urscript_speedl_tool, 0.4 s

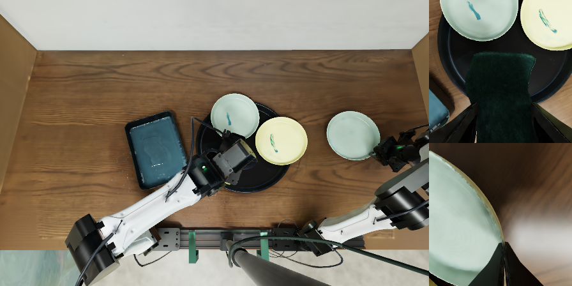R 552 862 244, -17 95 27, 61 31 -73, 3. L 35 744 185, 20 90 39, 92 -4 -39, 51. Camera 922, 0 95 31, 100 0 0

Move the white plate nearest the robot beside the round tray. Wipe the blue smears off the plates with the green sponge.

speedl(in_tool([0.001, 0.009, 0.027, 0.01, 0.00, -0.02]), a=5) # right
rq_move(255) # right
speedl(in_tool([0.000, 0.000, 0.000, 0.00, 0.00, 0.00]), a=5) # left
rq_move(227) # left
